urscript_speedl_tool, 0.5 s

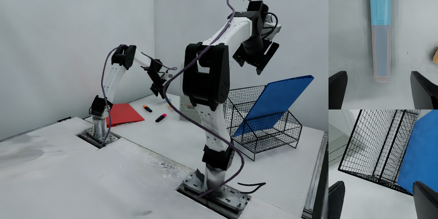R 329 151 821, 49 51 71, 69 28 -67, 67. L -24 456 1421, 42 83 37, 67 0 -74, 62. Camera 516, 0 37 93, 100 0 0

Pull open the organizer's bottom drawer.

speedl(in_tool([-0.135, -0.256, 0.081, 0.40, 0.20, -0.50]), a=5) # right
rq_move(25) # right
speedl(in_tool([0.000, 0.000, 0.000, 0.00, 0.00, 0.00]), a=5) # left
rq_move(80) # left
